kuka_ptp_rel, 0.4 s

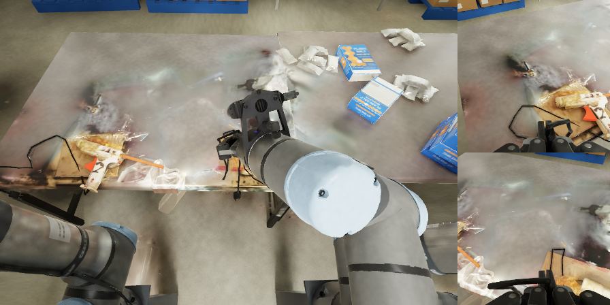R joints -9 -55 -130 -58 49 51, 356 -25 1016, 70 24 -67, 33 -94 0, 4. L joints -7 -99 -83 -109 45 118, 380 746 1027, 68 -34 -65, -45 -89 1, 5. Camera 70 6 1423, 51 -2 -86, -3 -100 1

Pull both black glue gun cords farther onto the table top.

R: PTP_REL {A1 0.17, A2 -0.22, A3 0.48, A4 -0.79, A5 -0.21, A6 0.30}
R: GRIP(0.3)
L: PTP_REL {A1 0.04, A2 -0.01, A3 0.17, A4 -0.24, A5 -0.12, A6 0.12}
L: GRIP(0.2)
